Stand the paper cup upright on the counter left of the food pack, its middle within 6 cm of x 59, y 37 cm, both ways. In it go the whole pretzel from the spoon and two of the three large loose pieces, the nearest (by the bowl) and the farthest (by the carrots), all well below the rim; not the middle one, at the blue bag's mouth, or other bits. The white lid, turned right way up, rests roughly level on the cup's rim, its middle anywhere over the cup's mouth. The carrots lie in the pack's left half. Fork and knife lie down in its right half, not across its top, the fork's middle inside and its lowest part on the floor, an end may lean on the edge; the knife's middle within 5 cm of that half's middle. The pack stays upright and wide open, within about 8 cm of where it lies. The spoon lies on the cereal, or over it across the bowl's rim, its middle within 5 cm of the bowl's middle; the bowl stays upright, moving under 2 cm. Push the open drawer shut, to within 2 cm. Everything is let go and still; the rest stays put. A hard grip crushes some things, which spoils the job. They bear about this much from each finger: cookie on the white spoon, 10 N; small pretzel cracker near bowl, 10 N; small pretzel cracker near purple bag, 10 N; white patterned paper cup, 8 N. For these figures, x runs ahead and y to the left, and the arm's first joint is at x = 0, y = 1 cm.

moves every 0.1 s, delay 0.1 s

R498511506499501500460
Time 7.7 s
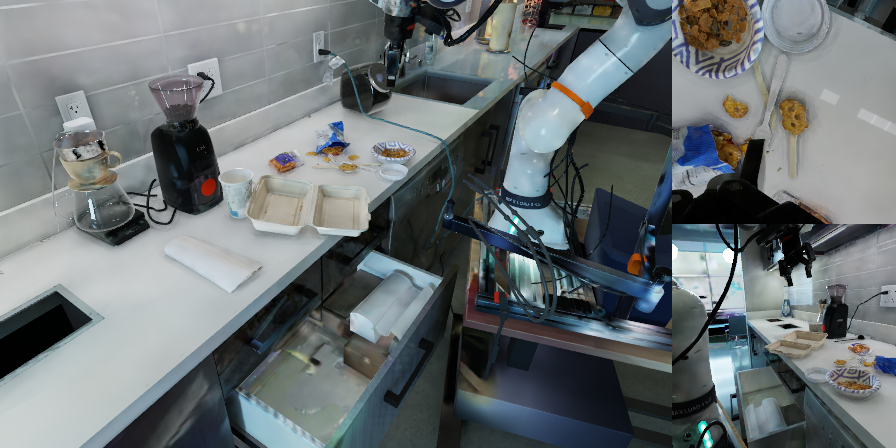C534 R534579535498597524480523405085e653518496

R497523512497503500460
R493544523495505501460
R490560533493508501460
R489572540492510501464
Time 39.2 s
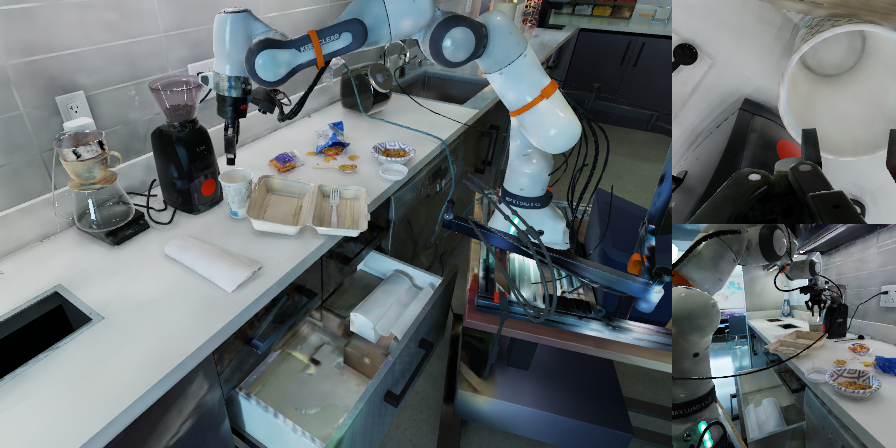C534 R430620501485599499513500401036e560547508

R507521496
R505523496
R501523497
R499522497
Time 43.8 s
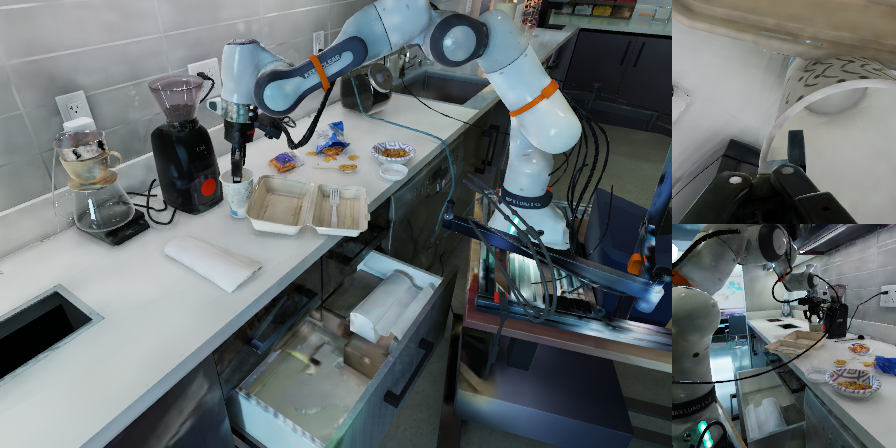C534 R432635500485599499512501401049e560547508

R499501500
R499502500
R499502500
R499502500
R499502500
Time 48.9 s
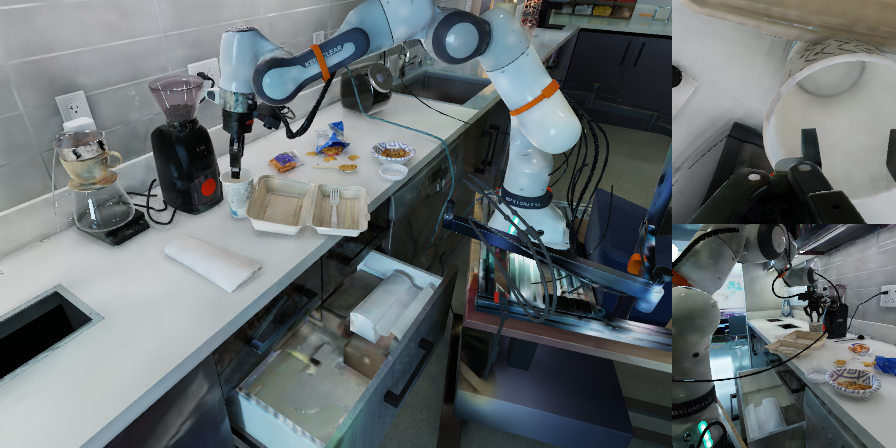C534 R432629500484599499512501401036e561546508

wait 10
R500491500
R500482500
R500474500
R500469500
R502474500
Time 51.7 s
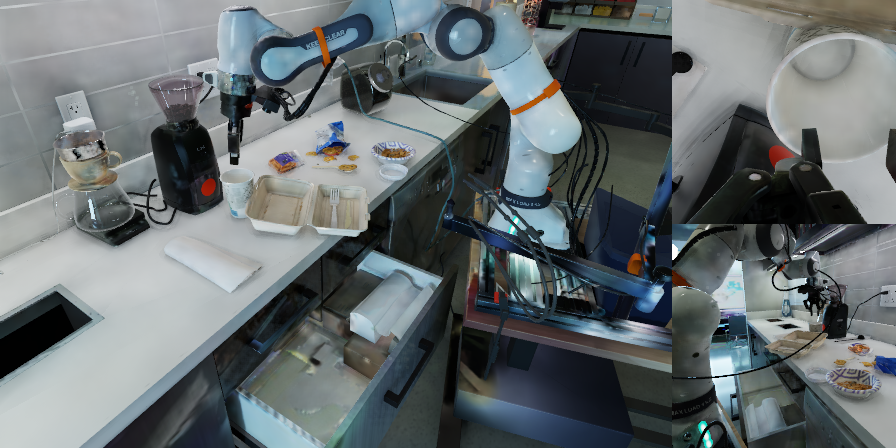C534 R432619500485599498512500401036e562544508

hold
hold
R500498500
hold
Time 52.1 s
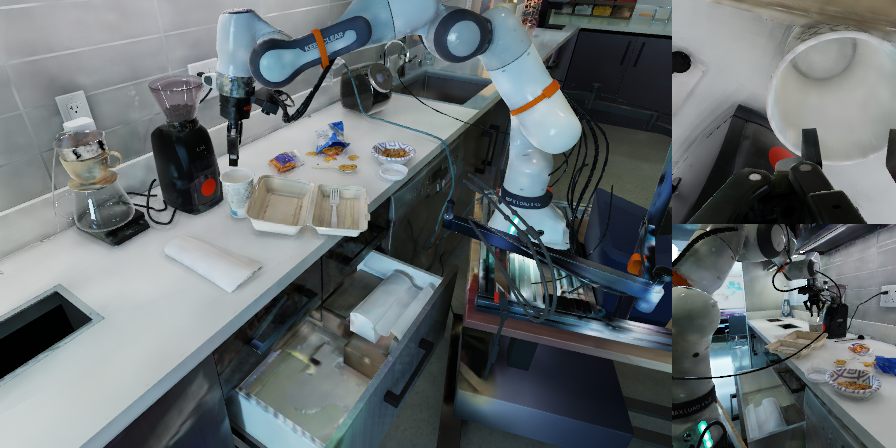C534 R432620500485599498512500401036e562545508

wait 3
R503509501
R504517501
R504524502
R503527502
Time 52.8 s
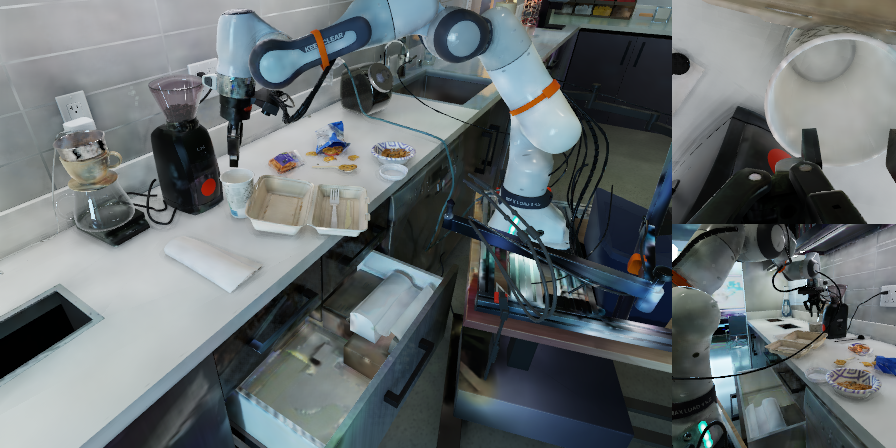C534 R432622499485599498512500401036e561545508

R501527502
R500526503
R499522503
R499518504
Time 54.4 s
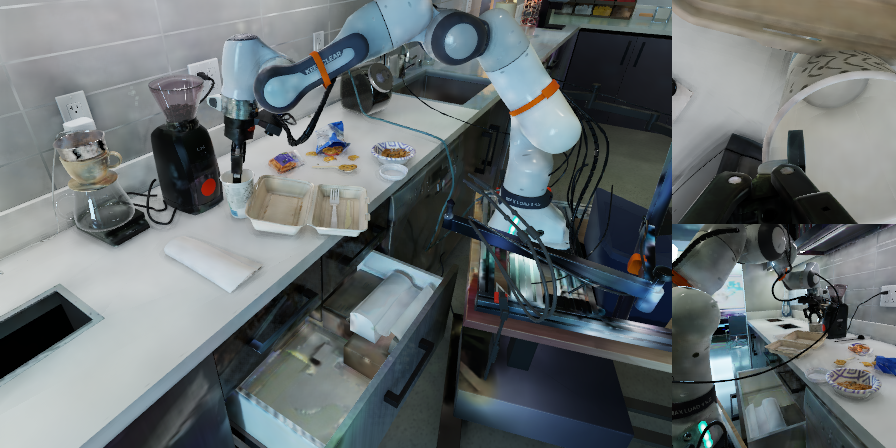C534 R432633500484599499512501401049e561546508

R501504500
R500505500
R499505500
R498503500
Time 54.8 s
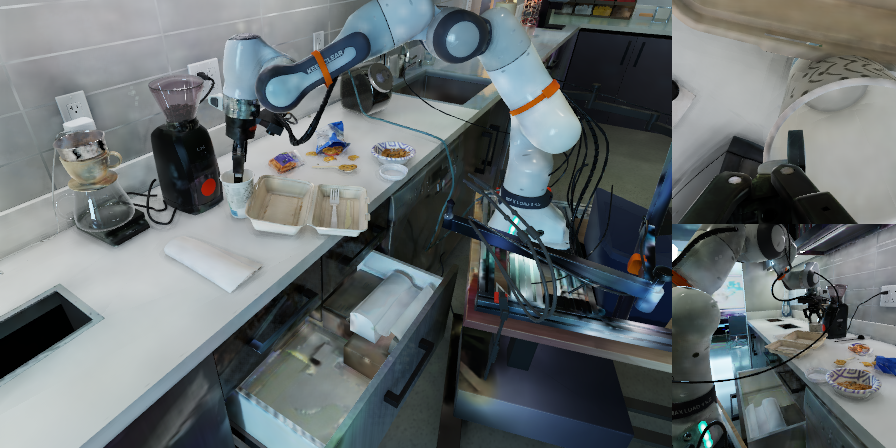C534 R433633500484599499513501401049e561545508

R498502500
R498501499
R498501499
R498501499
R498501499
R498501499
R498501499
R498501499
R498501499
R498501499
R498501499
R498501499
R498501500
R498500500
R498500500
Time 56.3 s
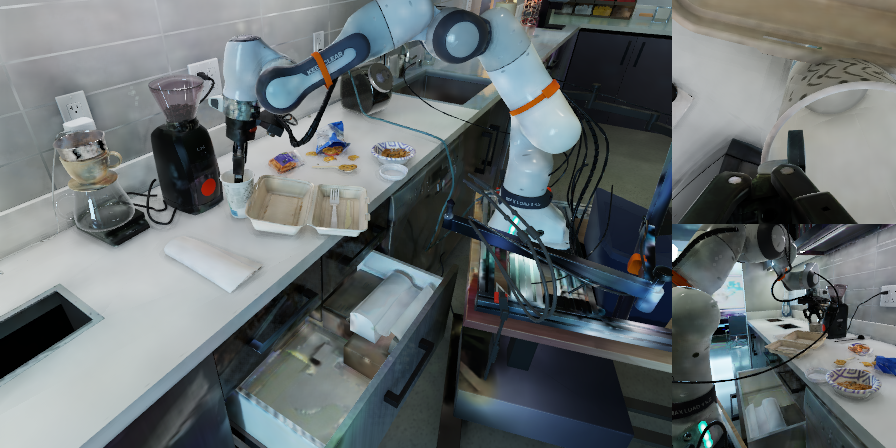C534 R433634500484599499513501401049e561545508

R498499500
hold
hold
hold
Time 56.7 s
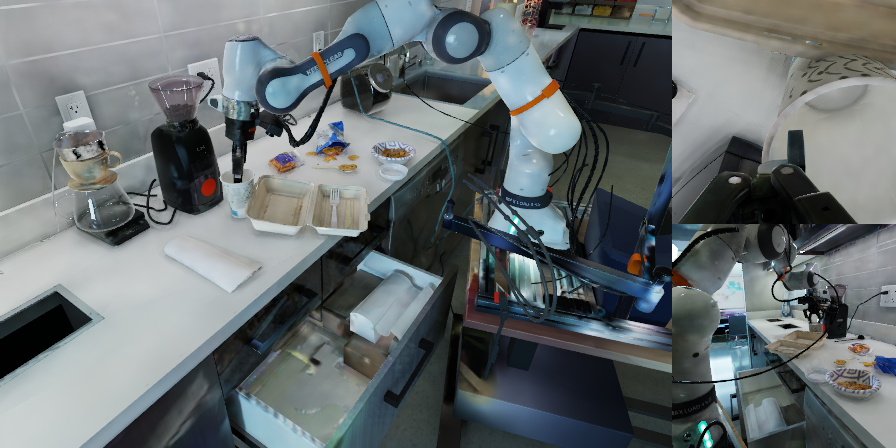C534 R433634500484599499513501401049e561546508

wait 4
R501501500
hold
hold
hold
R501501500
R500501500
R500502500
hold
R500502500
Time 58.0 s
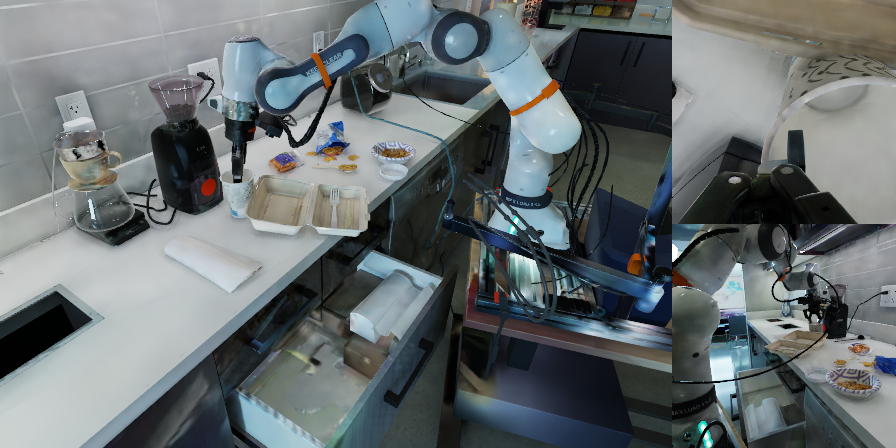C534 R432634500484599499513501401049e561546508

hold
R500501500
R499502500
R499502500
R499503500
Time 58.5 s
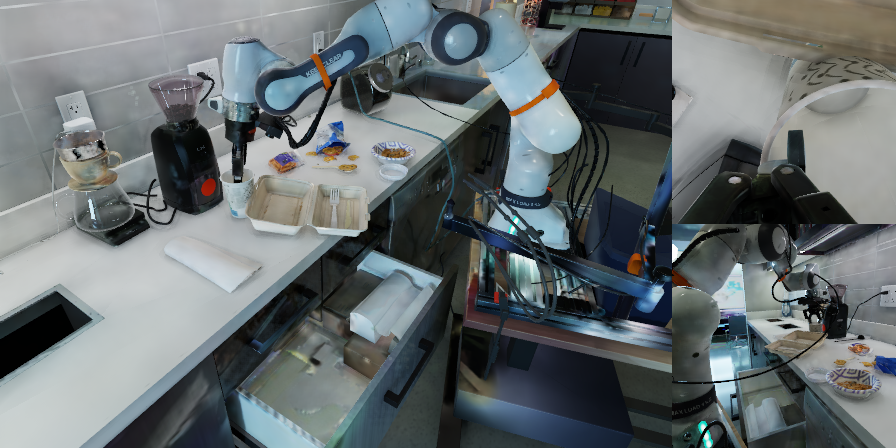C534 R433635500484599499513501401049e560546508

R499502500
R499502500
R499503500
R498503500
R498503500
R498504500
R498504500
R499504500
R499504500
R498504500
R498504500
R498504500
R498504500
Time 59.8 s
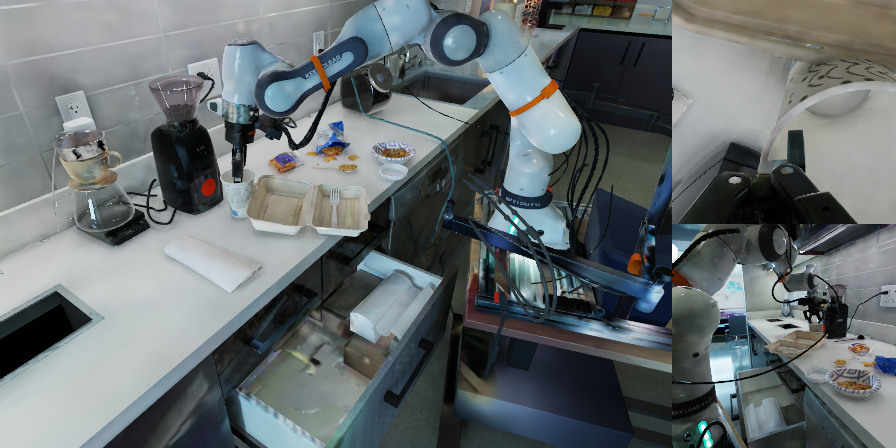C534 R432636500485599499513501401049e560547508

R498504500
R500500500
R500500500
hold
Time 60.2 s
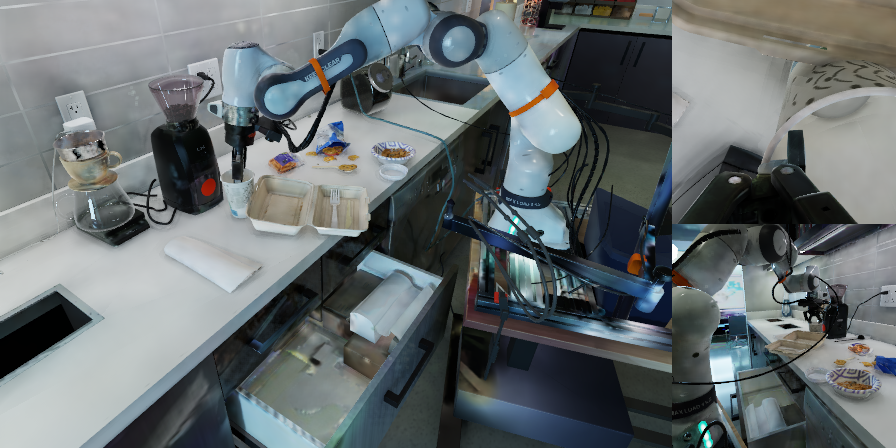C534 R432637500485599499513501401049e560547508

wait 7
R502500500
R502500500
R502500500
R502499500
R502499500
R502499500
R502499500
R502499500
R502499500
R502499500
R502499500
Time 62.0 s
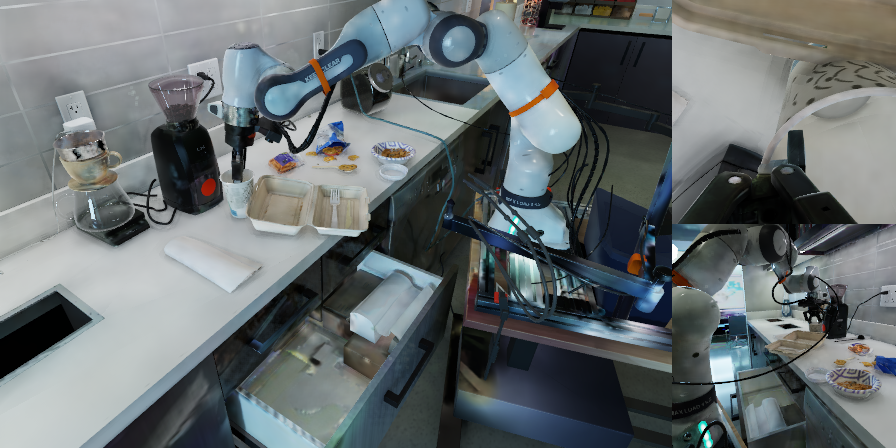C534 R432638500484599499513501401049e560547508

hold
hold
hold
R499488500
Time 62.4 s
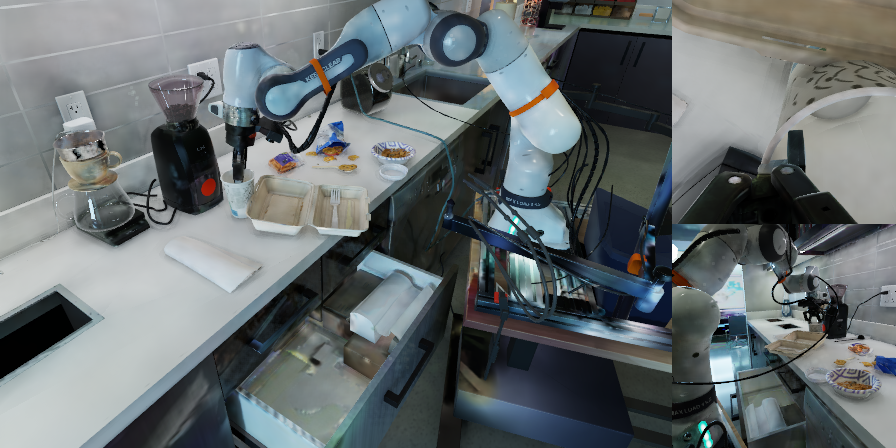C534 R433638500484599499513501401049e560547508

R499478500
R499475500
R500475500
R502484500
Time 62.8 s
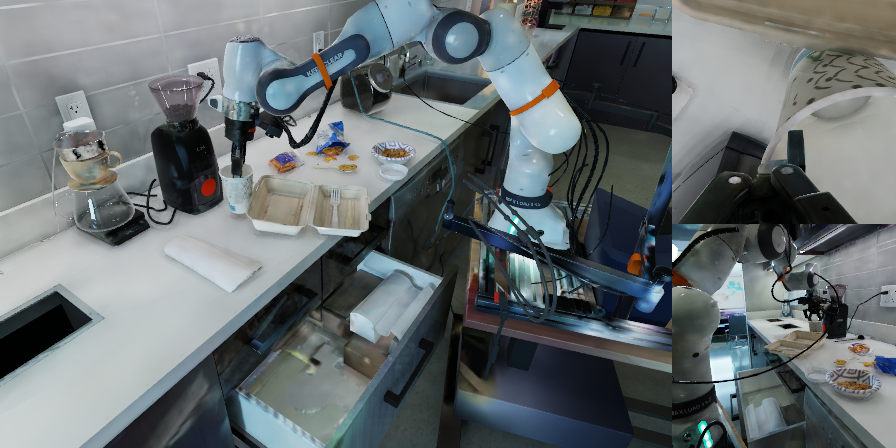C534 R432633500482598499513501401049e561545508

R502491500500500497500
R502497499500500497500
R501499499500500497500
R500499499500500497500
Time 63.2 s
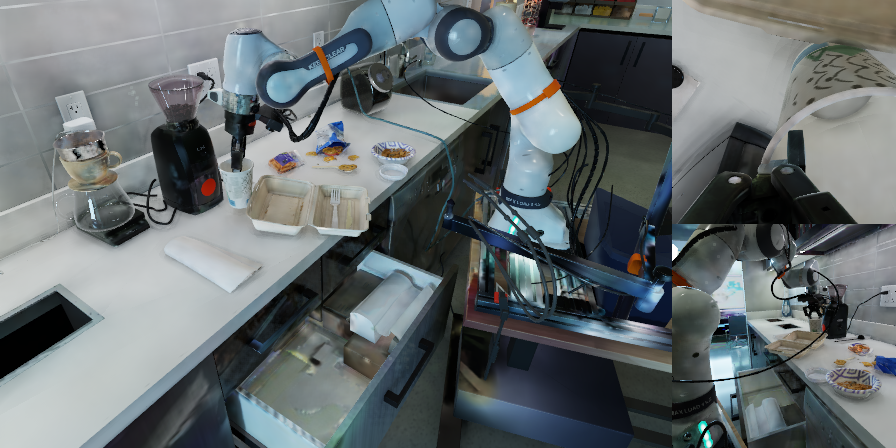C534 R432630500482598499512501401049e562544508

R500499499500500497500
R498499499
R496500499
R495502499
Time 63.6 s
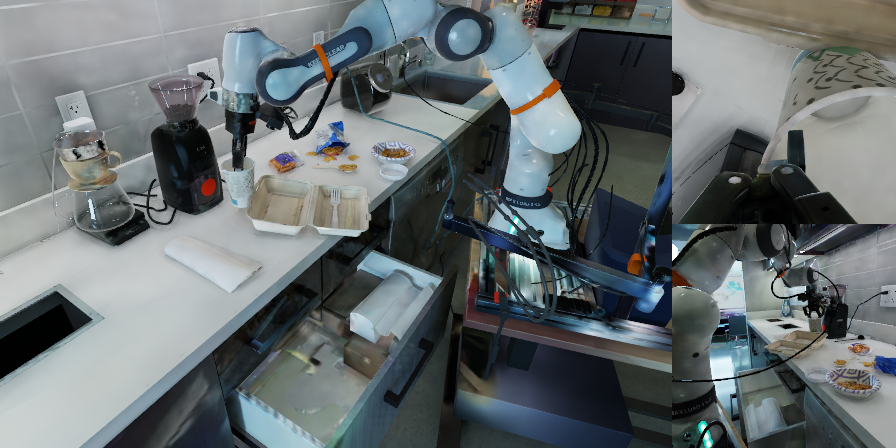C534 R433629500485599499512501401049e562544508

R496504499
R497504499
R493501488
R489497477
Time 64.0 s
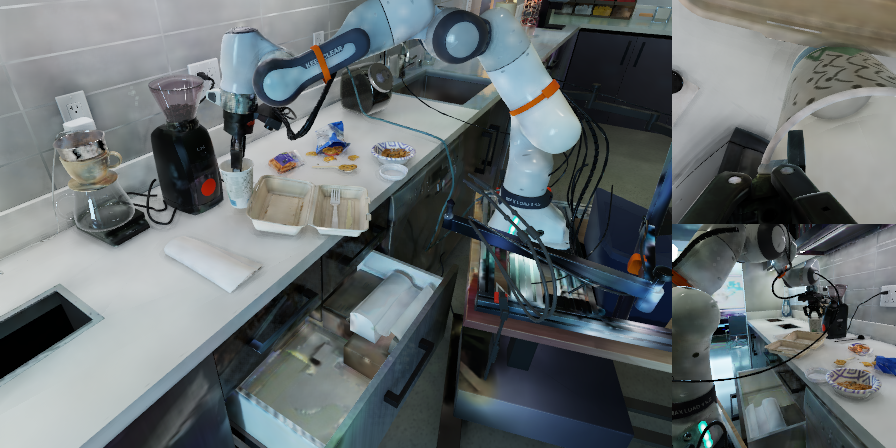C534 R432630500485599499512501401049e561546508

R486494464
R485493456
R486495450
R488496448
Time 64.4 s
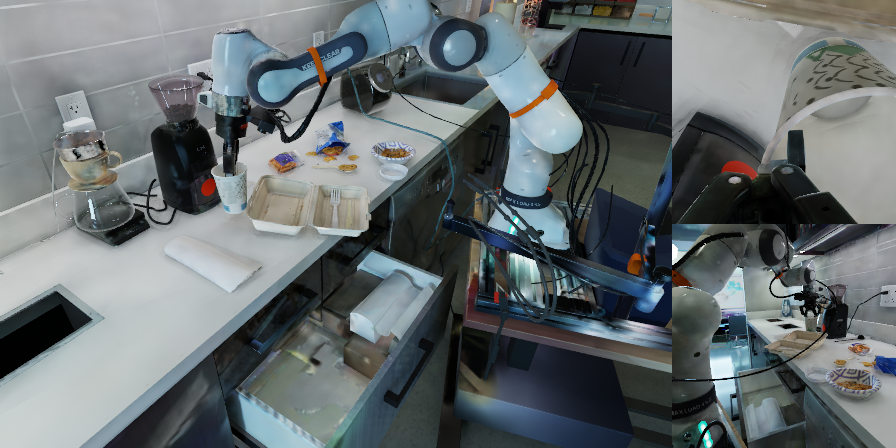C534 R430629489485599498512500401049e558550504

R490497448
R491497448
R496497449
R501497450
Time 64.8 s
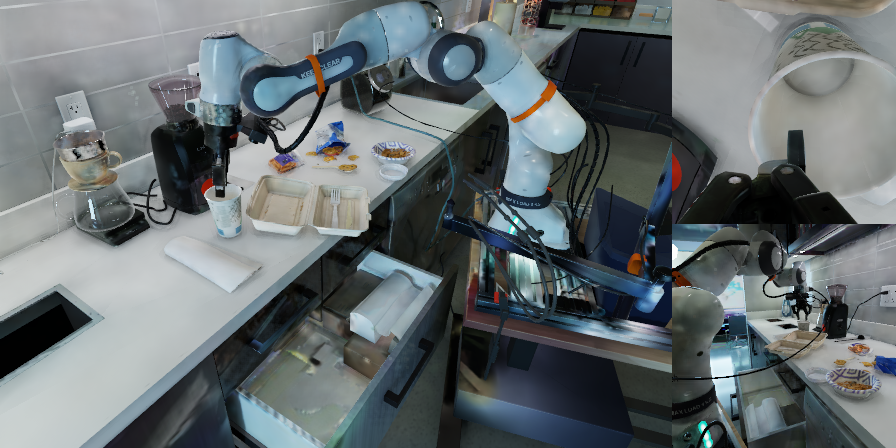C534 R428628473486599498513500401049e556555498

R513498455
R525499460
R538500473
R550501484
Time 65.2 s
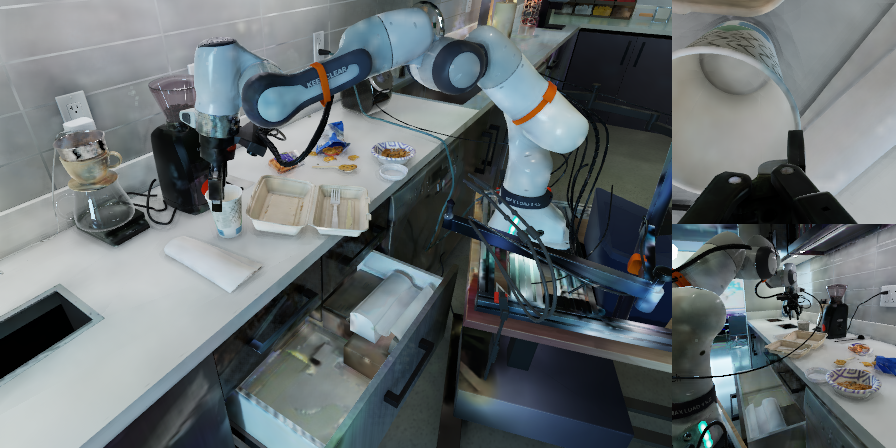C534 R431628458486599498512500401049e556556492

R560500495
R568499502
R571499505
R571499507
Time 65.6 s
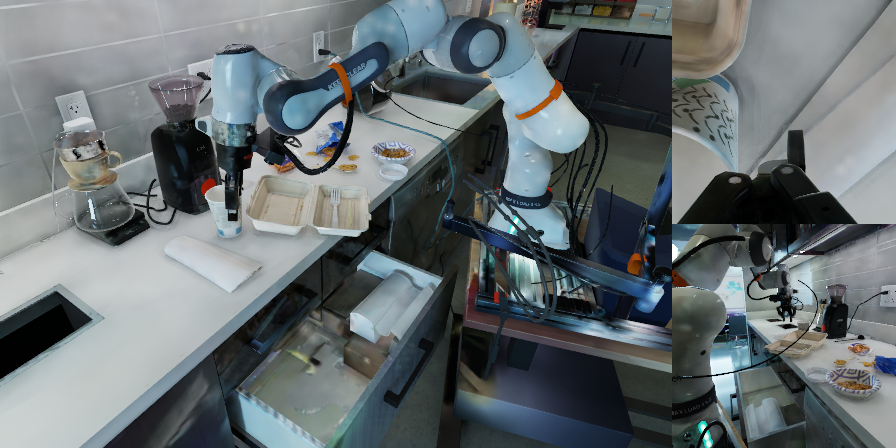C534 R442630452486599498512500401049e563546492

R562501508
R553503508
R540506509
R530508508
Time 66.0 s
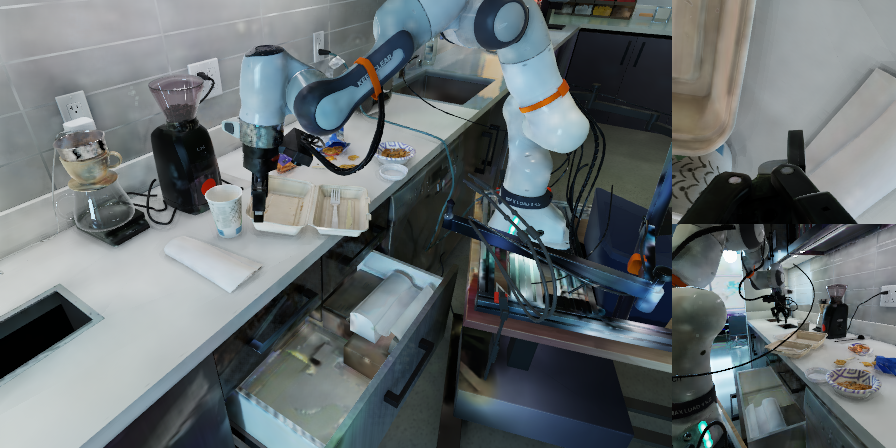C534 R455631452487599498512500401049e572535494

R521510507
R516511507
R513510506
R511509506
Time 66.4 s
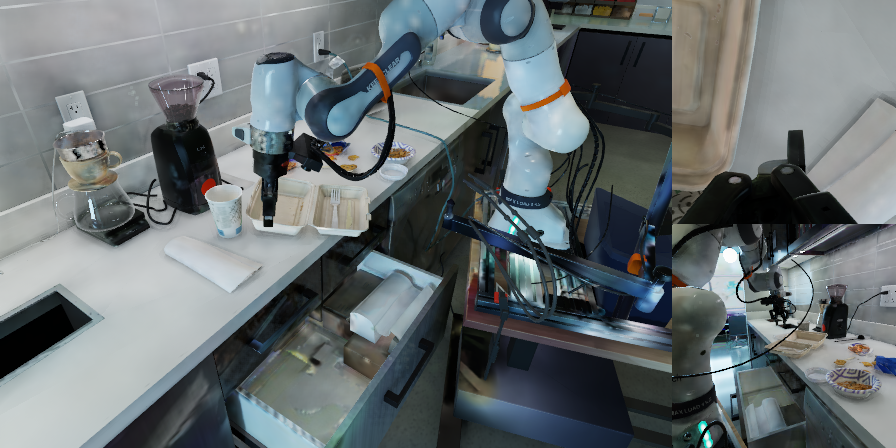C534 R459634452487599499512500401049e574533494

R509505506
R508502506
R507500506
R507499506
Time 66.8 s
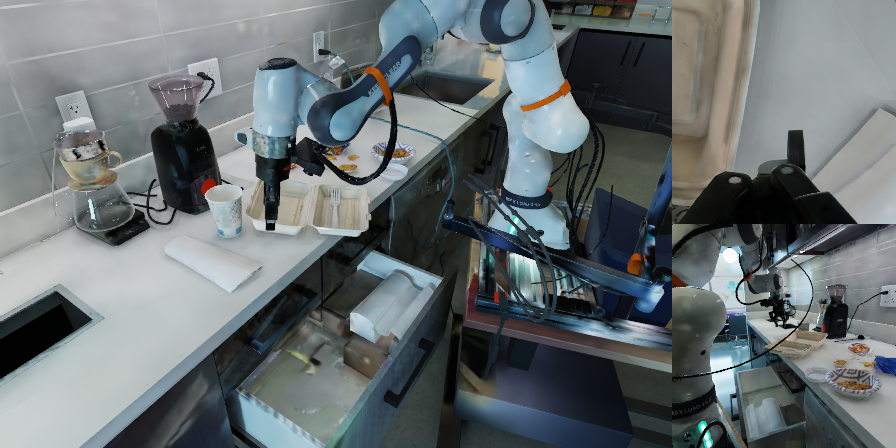C534 R460636452487599499512500401049e574533494

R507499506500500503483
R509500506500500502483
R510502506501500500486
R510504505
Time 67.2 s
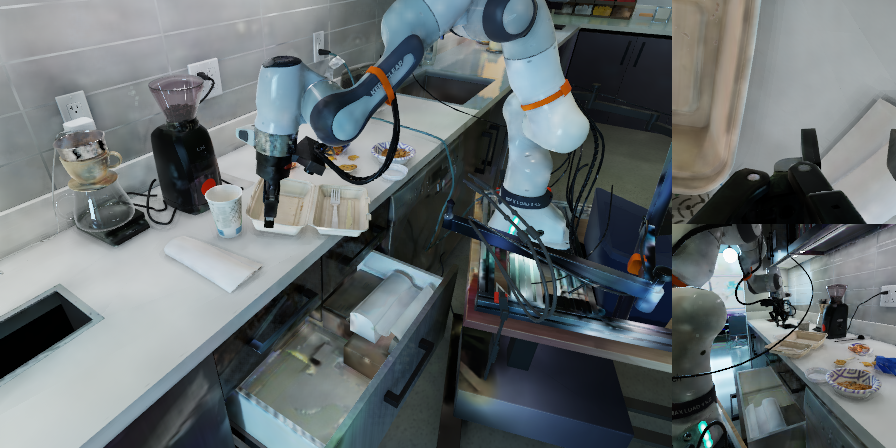C534 R459635453484599498512500401034e575532495

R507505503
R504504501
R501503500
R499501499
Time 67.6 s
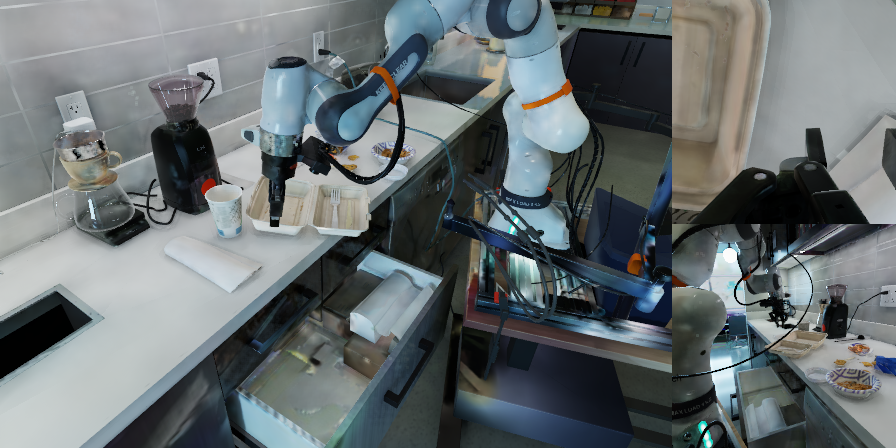C534 R462636454485599499512501401032e577531495

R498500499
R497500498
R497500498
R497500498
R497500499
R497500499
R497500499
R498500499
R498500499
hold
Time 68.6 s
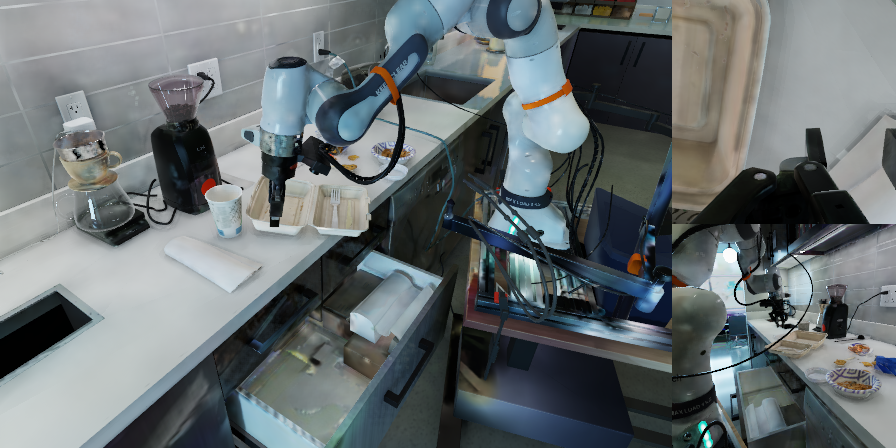C534 R462636454485599499513501401032e577531495

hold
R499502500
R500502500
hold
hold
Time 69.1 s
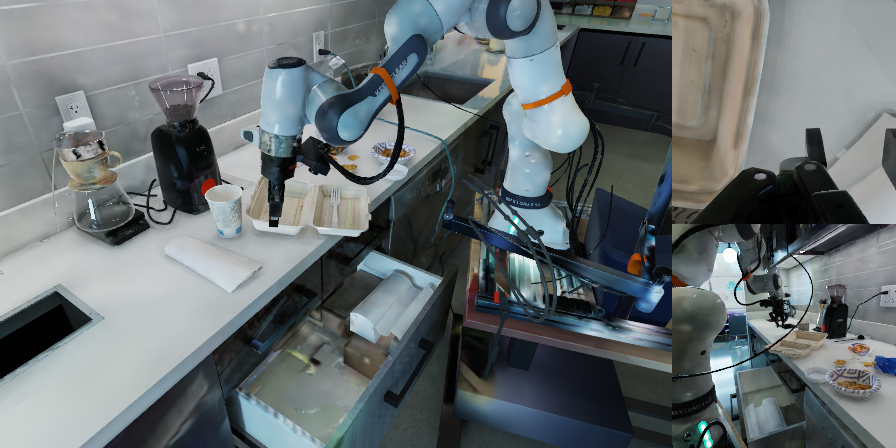C534 R461636454485599499513501401032e577531495

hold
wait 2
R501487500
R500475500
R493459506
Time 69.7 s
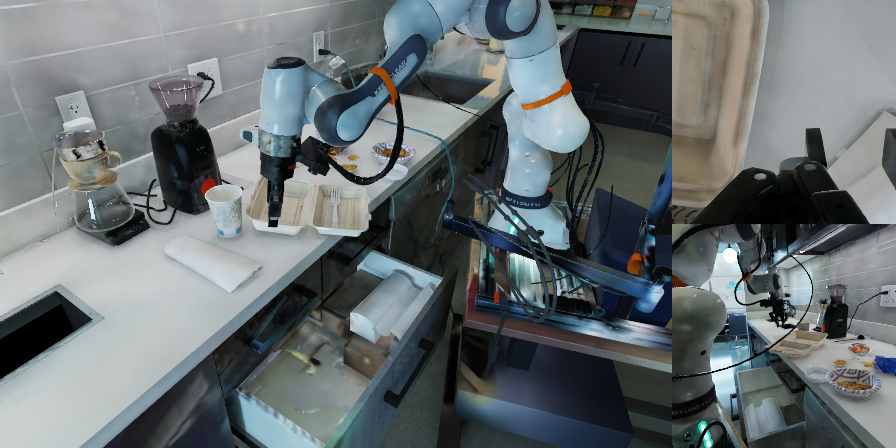C534 R461635454485599499512501401032e576531495

R487446511
R471454525
R456467537498498498500
R446484544497497497500
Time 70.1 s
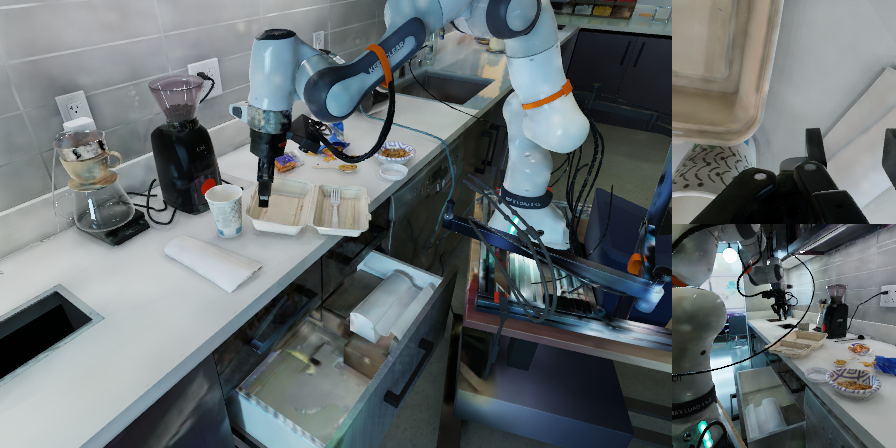C534 R455622457484599501511503401032e576532495

R439499543496497497500
R441507535496497497500
R445509527496497497500
R455506517496497498500
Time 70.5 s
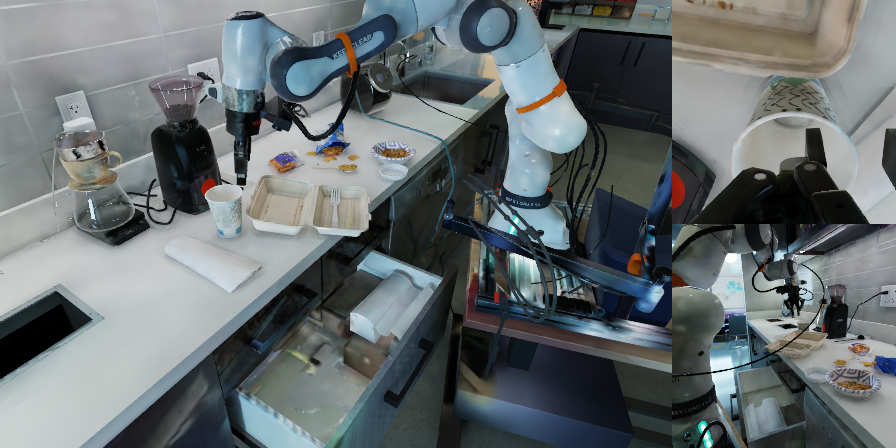C534 R441619472486599502511503401032e567539498

R462503512496497498500
R472500506495497499500
R479498503495497499500
R486498501495497499500
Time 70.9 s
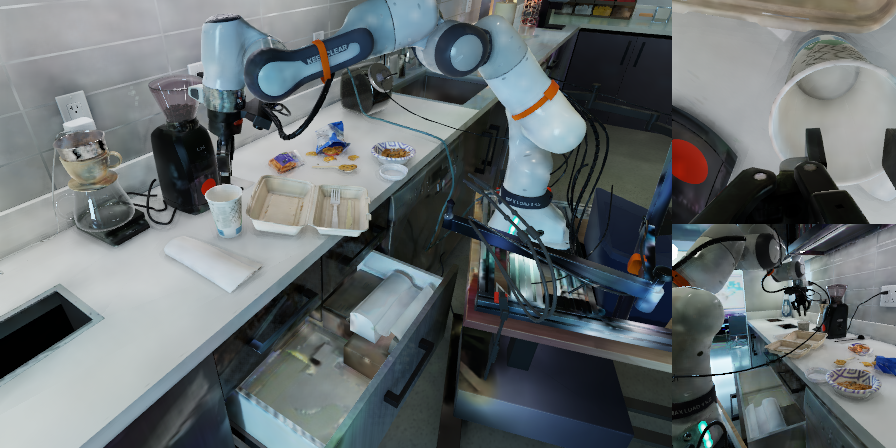C534 R431620477487599502511503401032e558551499

R491498499496497500500
R495498498496497500500
R497498498496497499500
R498498498496497499500
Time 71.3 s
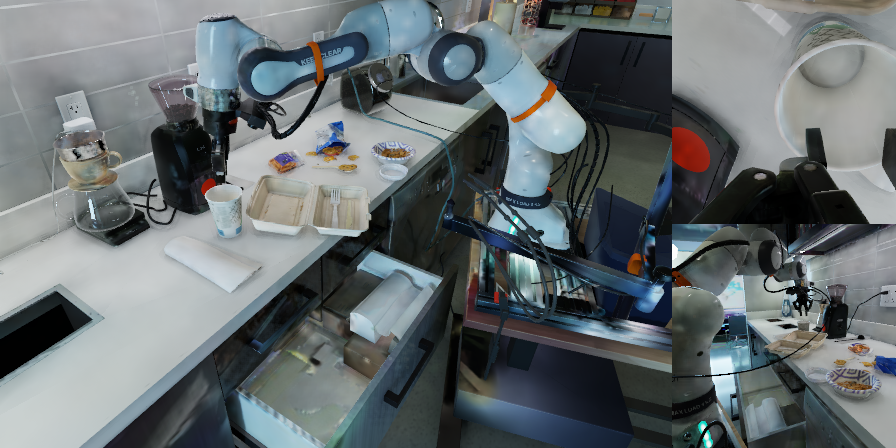C534 R429620478487599501511503401032e556555498

R499498498496497499500
R499499499497498500500
hold
hold
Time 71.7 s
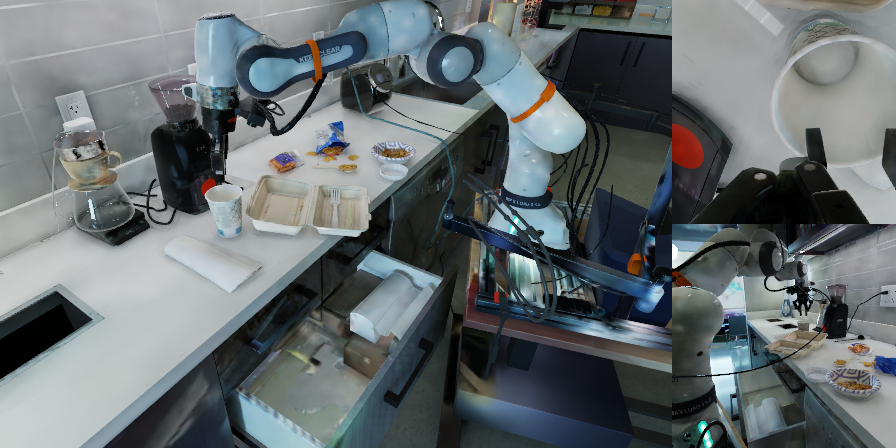C534 R428620477488599499513500401032e555556499

hold
hold
hold
hold
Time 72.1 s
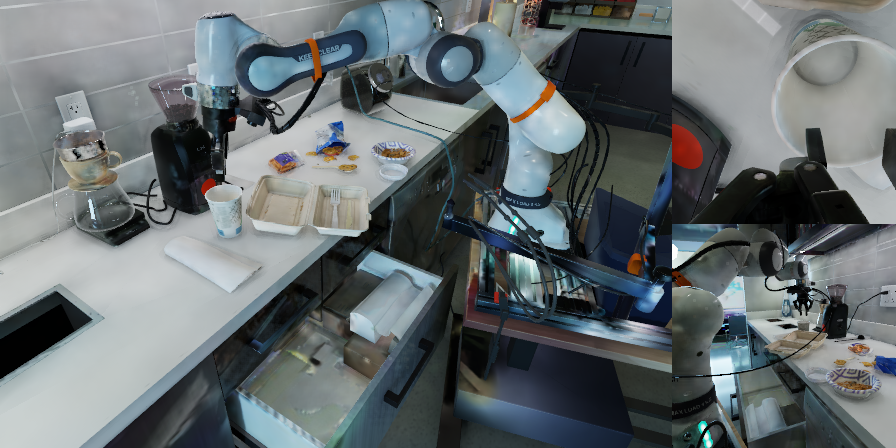C534 R428620477488599498514499401032e555556499

R500510499499499501500
R501519499499499503500
R501525499499499503500
R503527500
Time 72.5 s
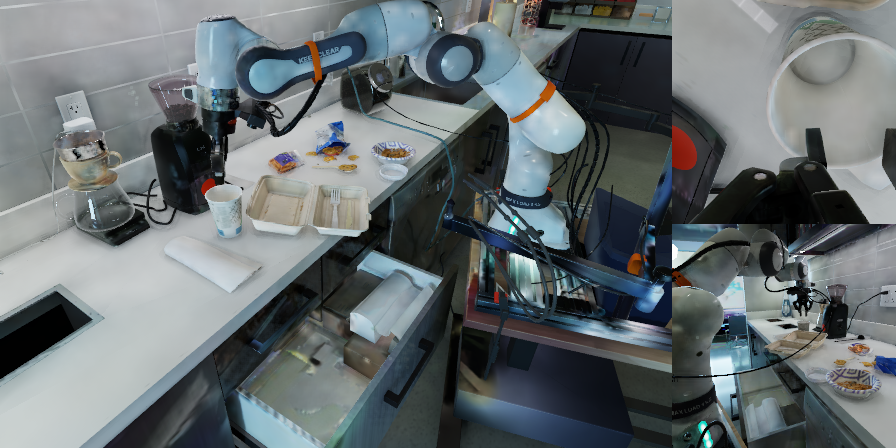C534 R428622477487599497514499401032e555556499

R505523500
R505520500
R505516501
R504513501
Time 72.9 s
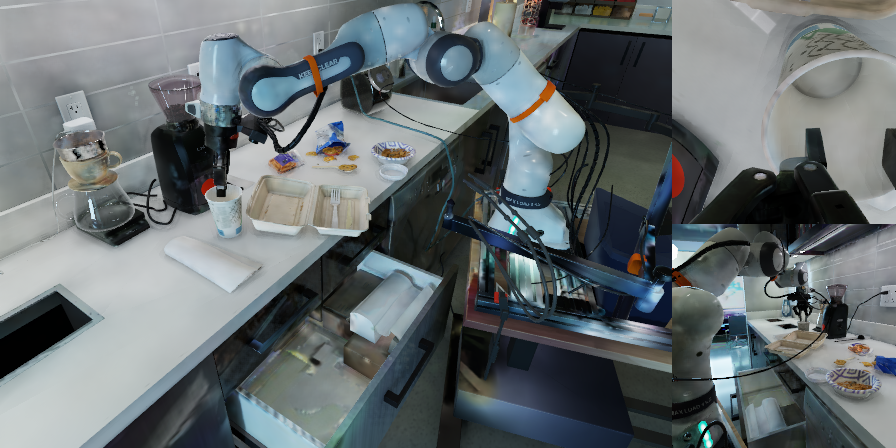C534 R428630476486599496514498401032e555556500

R504508501500500502518
R503503501500500502518
R503500501500500501515
R504499502500500501506
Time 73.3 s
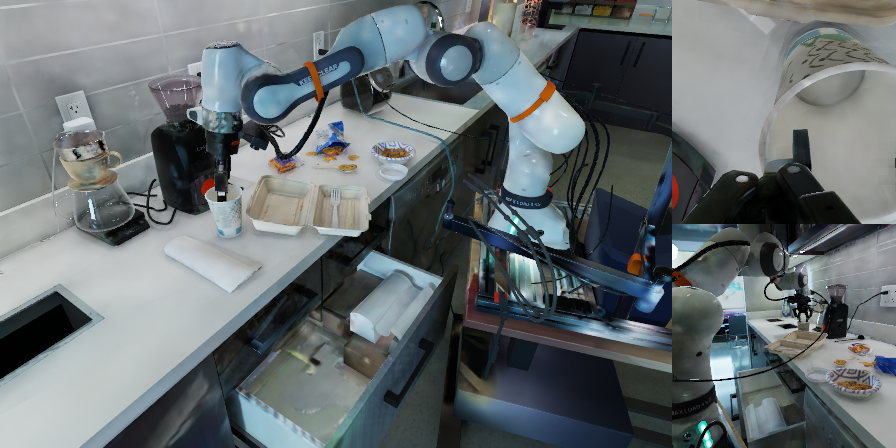C534 R428633476486599496515498401047e555556500

R504498502
R504498501
R505498501
R505499501
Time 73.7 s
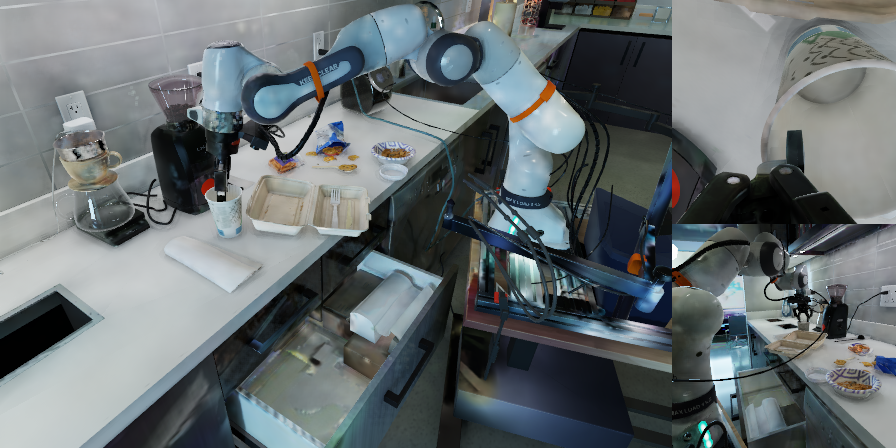C534 R427633476485599496514498401050e555555500

R504500501
R503501501
hold
R500503500
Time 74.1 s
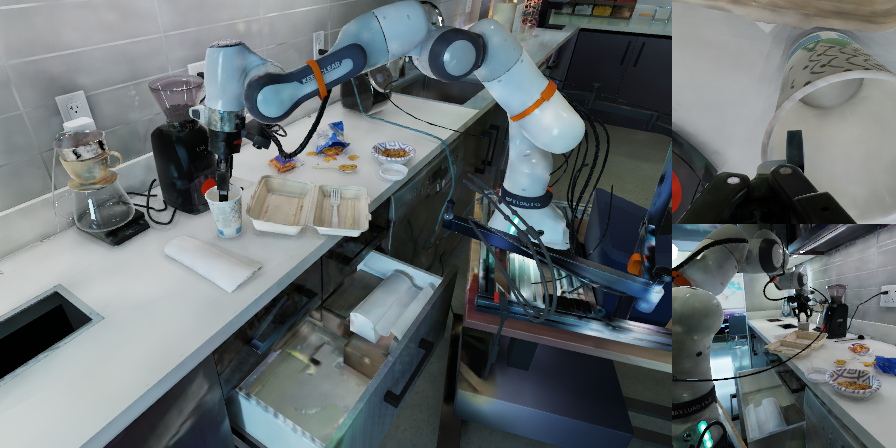C534 R429633477485599496515498401050e556553500

R499505500
R498505500
R498503500
R497502500
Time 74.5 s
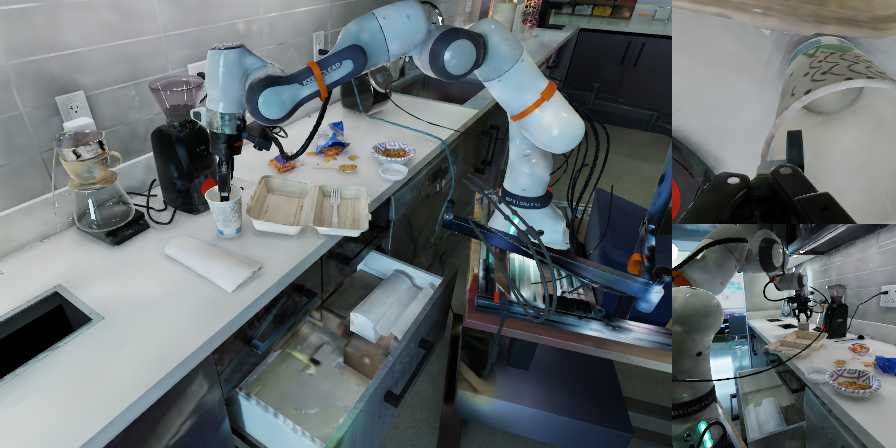C534 R429634477485599496515498401050e556553500

R497500500
R497500499
R497500499
R497500499
R497500499
R497500499
R497500499
R497500499
R497500499
R497501499
R498501499
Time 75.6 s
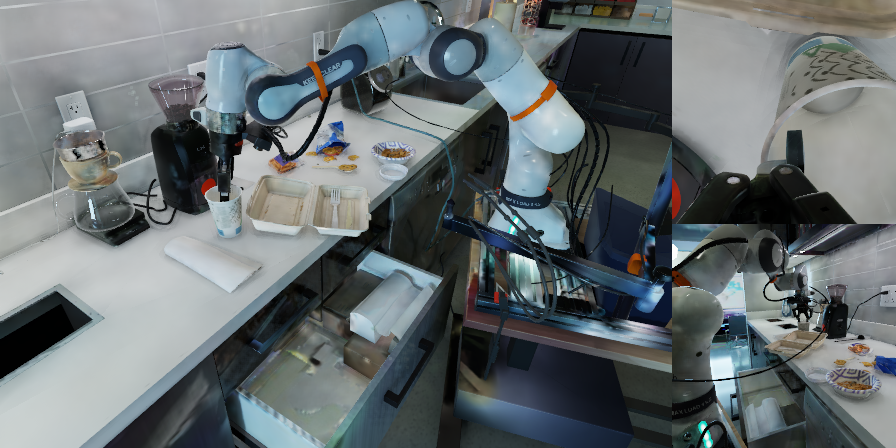C534 R429634477485599496515498401050e556553500

R498502500
R499502500
R499502500
hold
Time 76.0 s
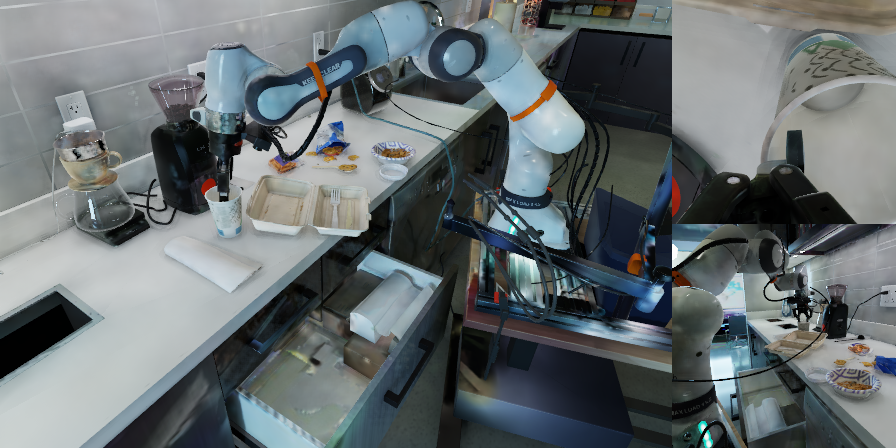C534 R429634477485599496515498401050e556553500

hold
hold
hold
hold
